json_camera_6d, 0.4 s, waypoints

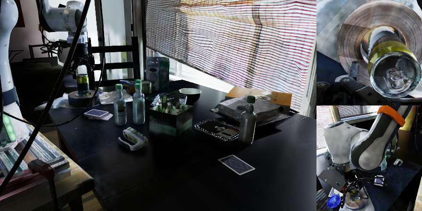R -379 -141 1179, -1 95 33, 63 -25 73, 81. Camera 391, 0 -94 -33
{"arm": {"position": [-0.379, -0.141, 1.179], "rotation": [-0.774, -0.212, 0.597, 0.633, -0.249, 0.733], "gripper": 0.081}}

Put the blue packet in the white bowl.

{"arm": {"position": [-0.367, -0.211, 1.161], "rotation": [-0.772, -0.209, 0.600, 0.635, -0.246, 0.732], "gripper": 0.082}}
